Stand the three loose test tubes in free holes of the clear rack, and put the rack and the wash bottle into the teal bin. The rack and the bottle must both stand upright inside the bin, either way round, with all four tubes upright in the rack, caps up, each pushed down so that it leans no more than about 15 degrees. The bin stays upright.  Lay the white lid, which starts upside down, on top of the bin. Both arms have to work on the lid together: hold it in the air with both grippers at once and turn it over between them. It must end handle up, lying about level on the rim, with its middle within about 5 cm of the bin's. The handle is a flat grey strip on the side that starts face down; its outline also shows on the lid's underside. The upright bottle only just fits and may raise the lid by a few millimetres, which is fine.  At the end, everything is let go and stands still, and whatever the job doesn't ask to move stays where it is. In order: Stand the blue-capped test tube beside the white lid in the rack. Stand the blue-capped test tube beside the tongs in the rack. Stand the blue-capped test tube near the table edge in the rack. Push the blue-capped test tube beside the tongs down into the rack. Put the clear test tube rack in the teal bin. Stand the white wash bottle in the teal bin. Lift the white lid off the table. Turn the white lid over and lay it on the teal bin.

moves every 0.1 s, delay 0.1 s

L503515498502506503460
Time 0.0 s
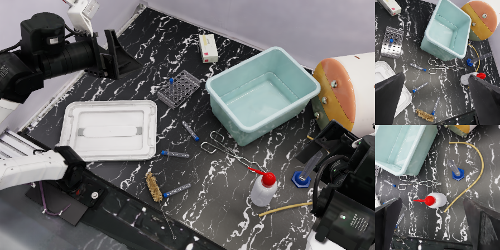C558 R572662334528553580581533451089 L466651388574529561566452442090

L507529495505512505460
L507529495506513505460
L510520493511517503483
L514509492515521500487
L516515492518525501500
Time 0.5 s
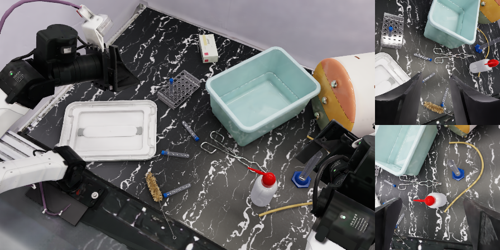C558 R572662334528553580581533451089 L467665387577537552564458436037

L516521491519526502500
L516525492518526503500
L516527492518525503500
L514521494516521502500
L513522494515521501500
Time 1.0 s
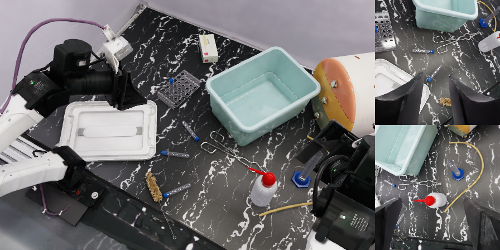C558 R572662334528553580581533451089 L472680384585539535547471417035

L515524493515521502500
L515522492514521501500
L515525492514521502500
L516527493515522502500
L515523494513520501500
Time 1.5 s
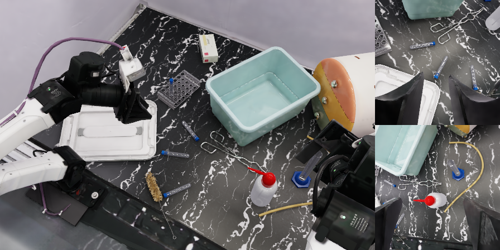C558 R572662334528553580581533451089 L475694383588543521531484406035

L515526494513520501500
L516526495514521501500
L515523494513520500500
L514526493510519501500
L513526492508518502500
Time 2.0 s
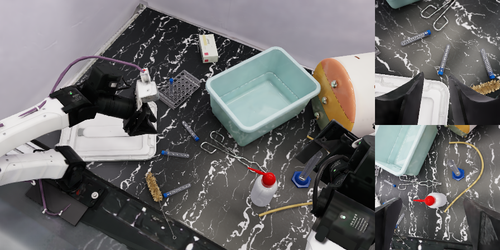C558 R572662334528553580581533451089 L478709381586551507512493401035

L512529490506517503500
L511523491504514502500
L510518493504513500500
L510512494505512499500
L510511494504512498500
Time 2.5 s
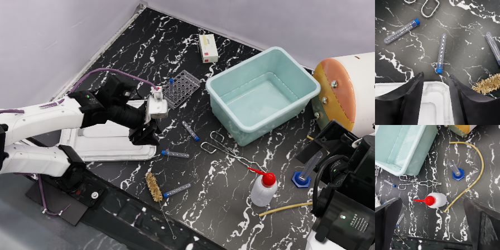C558 R572662334528553580581533451089 L480722379581558497499496400035

L509509493503511498500
L508507494503509498500
L507504494503508498500
L507503494502508497500
L506504495502507498500
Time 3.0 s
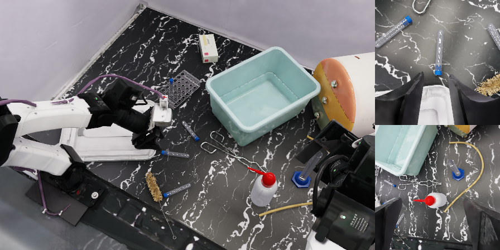C558 R572662334528553580581533451089 L481727377579561492491498400035

L506506495501507498500
L506504495501507498500
L506500495501506497500
L505497495501505497500
L505495495501505496500
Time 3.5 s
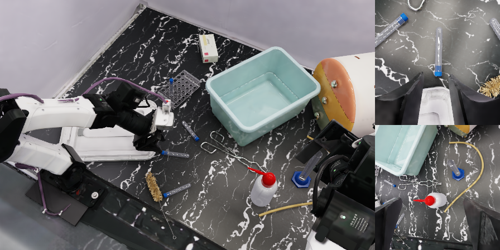C558 R572662334528553580581533451089 L482730377577563490488499401035

L504496495500504497500
L504495496500504497500
L504496496500503497500
L503496497500503497500
L502497498
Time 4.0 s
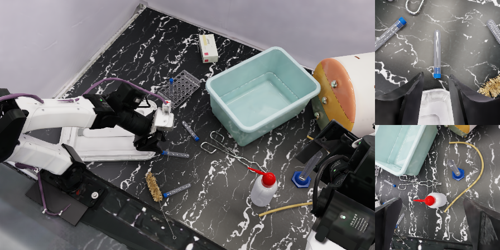C558 R572662334528553580581533451089 L483730376578561488485500401035

L501498499
hold
hold
hold
L502508500
L503515500500498500500
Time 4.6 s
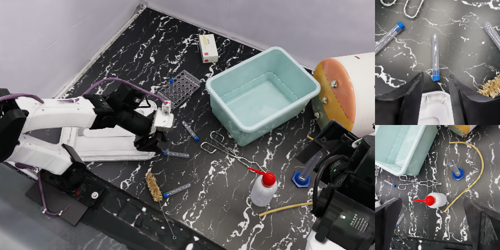C558 R572662334528553580581533451089 L483729376579560486483500401035

L505520500
L505516501
L506512504500497501500
L506509506501496500500
L505511505500496501500
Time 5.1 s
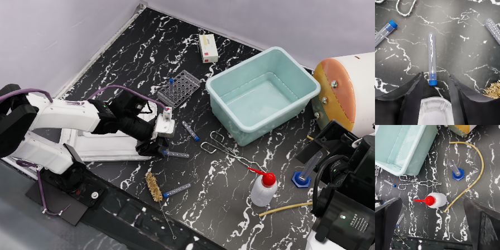C558 R572662334528553580581533451089 L484734375579559485481500402035

L502511504500496502500
L503510504500496502500
L503510505501496502500
L503512504500496502500
L501511504500496503500
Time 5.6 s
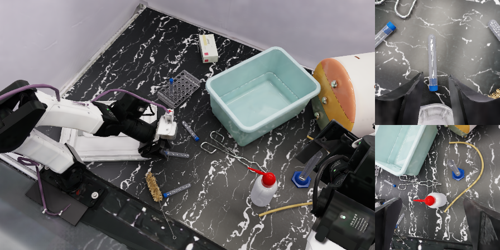C558 R572662334528553580581533451089 L486737375580559485481501402035

L501508505500496502500
L501505505500496502500
L500505505500496502500
L499505504500496503500
L498505504500496503500
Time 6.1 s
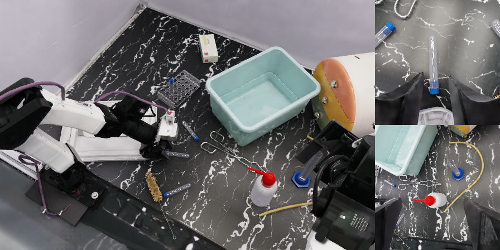C558 R572662334528553580581533451089 L486738375580558486481501402035

L498505503499497503500
L499504502499498502500
L499502501
hold
L501498501
